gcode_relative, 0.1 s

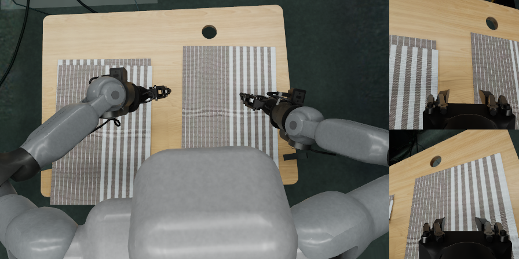R 418 -211 75, 50 34 -80, -6 -90 -43, 61. L 447 60 73, 29 -42 -86, -8 -91 42, 60. Camera 38 -21 1502, 20 -1 -98, -5 -100 0

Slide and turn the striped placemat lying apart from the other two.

T1 G91 G1 X2.7 Y-6.1 Z-2.2 A0.1 B0.4 C0.8 S60.4
T2 G91 G1 X4.5 Y-5.6 Z-3.7 A0.4 B-0.1 C0.8 S59.5
